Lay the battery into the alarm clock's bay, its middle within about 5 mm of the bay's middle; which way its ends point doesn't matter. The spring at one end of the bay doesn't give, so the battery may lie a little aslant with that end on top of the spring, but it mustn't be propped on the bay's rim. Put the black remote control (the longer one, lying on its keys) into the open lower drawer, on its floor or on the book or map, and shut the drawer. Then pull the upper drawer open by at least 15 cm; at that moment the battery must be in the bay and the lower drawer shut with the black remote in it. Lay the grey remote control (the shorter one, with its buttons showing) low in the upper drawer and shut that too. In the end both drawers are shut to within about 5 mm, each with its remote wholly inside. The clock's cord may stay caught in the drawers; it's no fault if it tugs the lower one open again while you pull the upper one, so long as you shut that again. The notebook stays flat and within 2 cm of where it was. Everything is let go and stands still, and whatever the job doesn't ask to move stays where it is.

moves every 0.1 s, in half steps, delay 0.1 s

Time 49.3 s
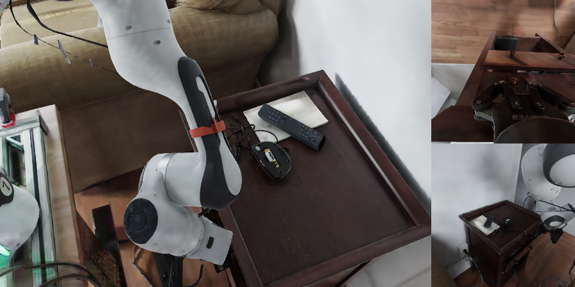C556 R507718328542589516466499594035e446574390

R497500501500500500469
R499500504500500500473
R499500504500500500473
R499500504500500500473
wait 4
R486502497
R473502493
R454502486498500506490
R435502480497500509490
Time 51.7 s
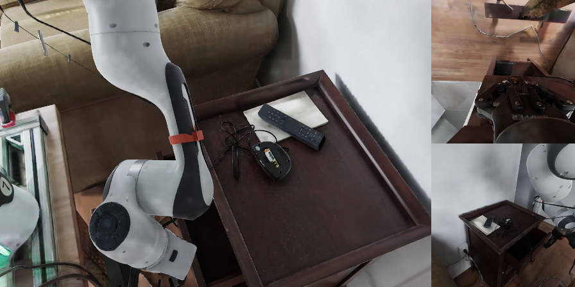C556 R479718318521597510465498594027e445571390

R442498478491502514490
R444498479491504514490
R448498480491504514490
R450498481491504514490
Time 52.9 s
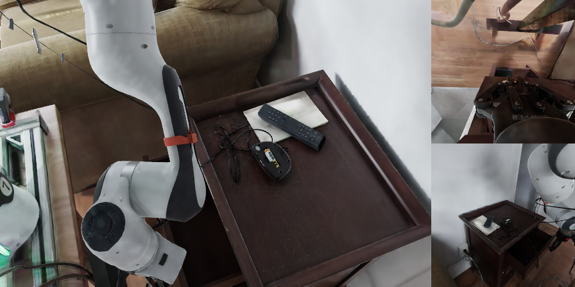C556 R470718315514599507465498594027e445571390

R474498489494502506490
R482498492494502504490
R489498494
hold
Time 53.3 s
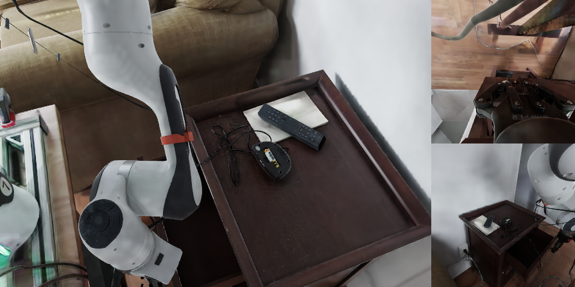C556 R467718314511599504466500594027e443571392

hold
R506498500
R506498500
R506498500
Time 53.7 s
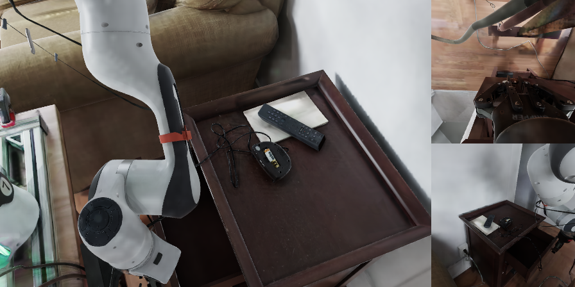C556 R466718314510599503466500594027e442572392

R506498500
R506498500
R506498500
R506498500
R506498500
R506498500503500499523
R506498500503500499523
R506498500503500499523
R506498502503500499515
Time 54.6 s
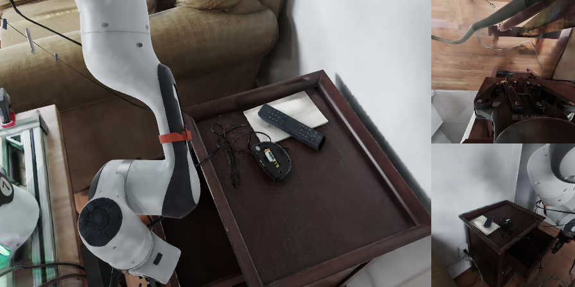C556 R466718313510599503466500594038e442572392

R505498504503500499506
R506500506
R506500508
R506500508
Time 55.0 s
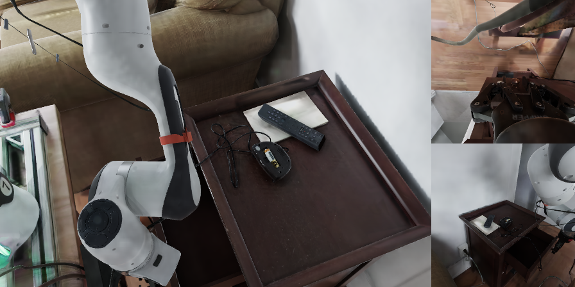C556 R466718313510599503467500594050e443572392

R504500508
R502500505
hold
hold
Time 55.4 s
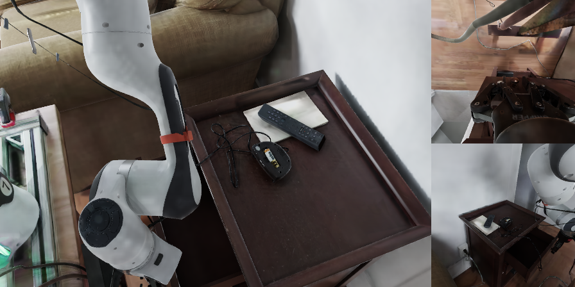C556 R467718313511599504467500594050e443571392

R484462490499498502500
R469424479498498506500
R470390488498500506500
R478366507498504506500
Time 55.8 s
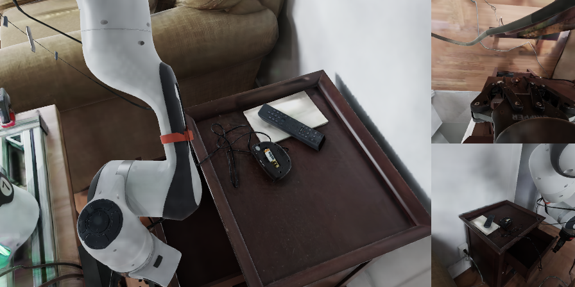C556 R466714311508600503465500594050e442567391

R510372550502506501500
R539382585501510498500
R556394608501510496500
R564402615502510494500
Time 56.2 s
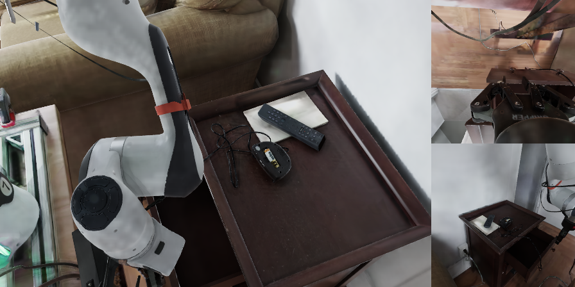C556 R470697314508600504467499594050e436549387

R567404614502512494511
R568406610502512494511
R573408607502514494508
R579410609503514492500
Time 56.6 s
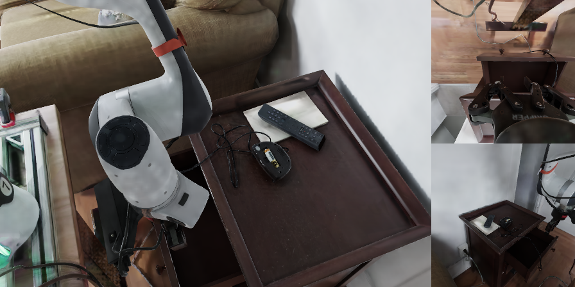C556 R481683329509599504469499595061e424533382

R573424603503516492500
R566438597501518492500
R559450588500518494500
R542468563498514495500
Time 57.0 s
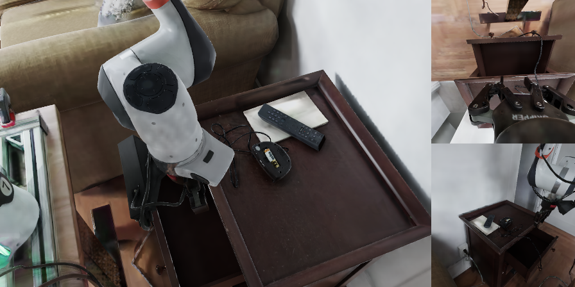C556 R492673343512599506475497597061e417523375

R544478564496518494500
R548484569496524494500
R559486581496528494500
R548492565494520494500
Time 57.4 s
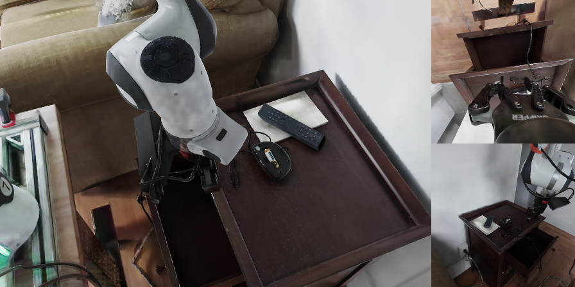C556 R498669351513599507484495599061e415523374

R547502567491522495500
R548512571491528497500
R554518582490532499500
R542520569490524499500
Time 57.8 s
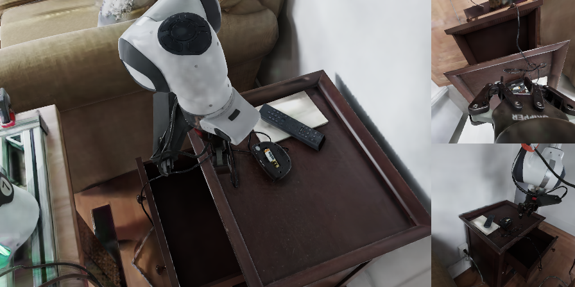C556 R506666360516598506496495600061e414525378

R543524572488524498500
R544526576488528498500
R551524587490532499500
R539524572490524499500
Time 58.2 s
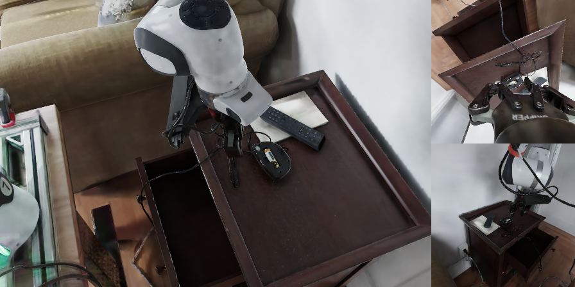C556 R513667368517598503509496599061e413531385

R540526575490526499500
R541528579492528499500
R547528590492532499500e495586559
R536528576492524499500
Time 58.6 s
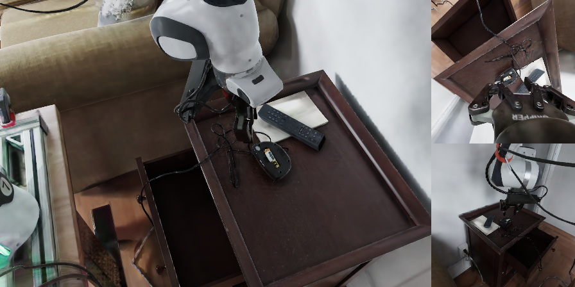C556 R520667377518598499523497597061e413538391

R539532577492526499500
R541534579494528500500
R545536585494530500500
R536536576493524502500
